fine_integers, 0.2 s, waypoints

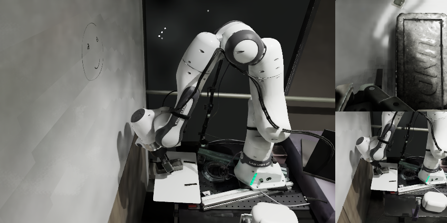R 380 -19 72, -36 -12 -92, -31 95 0, 77. Camera 362 741 893, 3 -83 -56, -100 -3 0
38019,-1867,7175,4368,-27190,849,7701

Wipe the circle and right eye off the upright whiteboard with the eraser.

38082,-1834,7277,4380,-27254,823,3728
